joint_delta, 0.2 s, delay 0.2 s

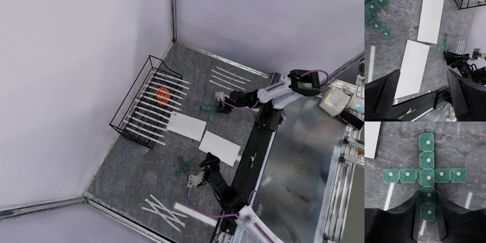R joints 20 79 17 21 2 2, 284 -207 19, 73 22 -65, 29 -96 0, 23. L joints -25 49 33 -21 6 -59, 235 141 167, 67 -44 -59, 20 -66 72, 81. Camera 305 291 1142, 12 -28 -95, -91 -42 1

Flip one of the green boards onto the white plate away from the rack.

R500451516439500501477 L439506400738507280500
